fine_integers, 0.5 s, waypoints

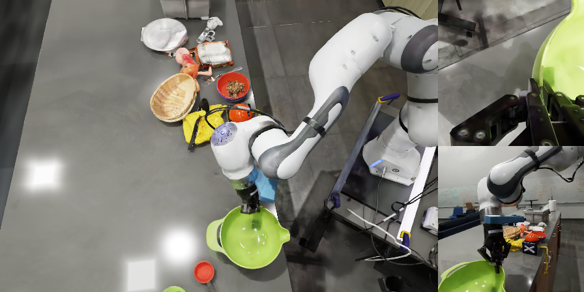R 312 501 122, -41 7 -91, -20 97 16, 5. Camera 281 767 1033, 24 -38 -89, -85 -53 0
31180,50065,12220,3290,-27009,-1656,488

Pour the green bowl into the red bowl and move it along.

30505,52174,9048,2978,-26850,-1748,34
